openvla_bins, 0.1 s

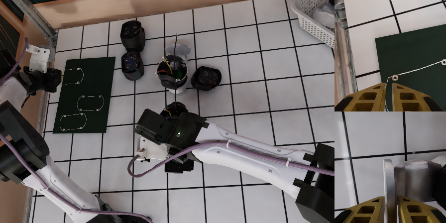R 23 115 811, -6 31 95, 4 -95 31, 12. L -354 -120 1016, 24 -31 92, 96 18 -20, 4. Camera 877, -20 -37 -91

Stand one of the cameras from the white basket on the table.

128 129 130 128 128 128 0 128 128 128 128 128 128 0
